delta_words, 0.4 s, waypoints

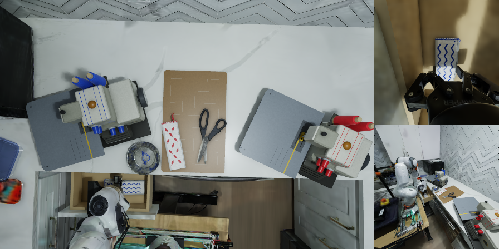R -310 1329 -258, -1 100 -1, 1 1 100, 65. Camera 1147, 0 100 3, 100 0 0

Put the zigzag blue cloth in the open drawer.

R right 4 down 5 away 4 tipaway 1 cw 1 close 40
